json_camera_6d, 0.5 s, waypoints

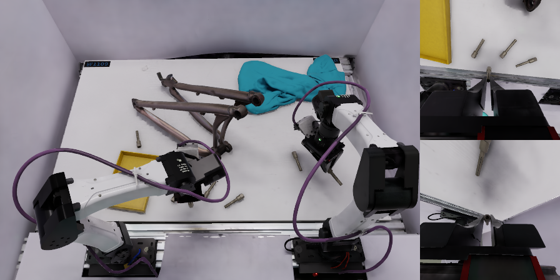R 360 80 939, 7 58 81, 81 -51 29, 18. L -61 162 882, -4 14 99, 99 -10 5, 10. Camera 953, -2 -51 -86
{"right": {"position": [0.360, 0.080, 0.939], "rotation": [-0.580, -0.640, 0.504, 0.812, -0.508, 0.288], "gripper": 0.018}, "left": {"position": [-0.061, 0.162, 0.882], "rotation": [-0.105, -0.985, 0.135, 0.994, -0.099, 0.054], "gripper": 0.010}}

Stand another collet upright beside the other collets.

{"right": {"position": [0.359, 0.081, 0.940], "rotation": [-0.580, -0.639, 0.505, 0.811, -0.508, 0.289], "gripper": 0.000}, "left": {"position": [-0.057, 0.196, 0.900], "rotation": [-0.086, -0.989, 0.123, 0.996, -0.082, 0.034], "gripper": 0.007}}
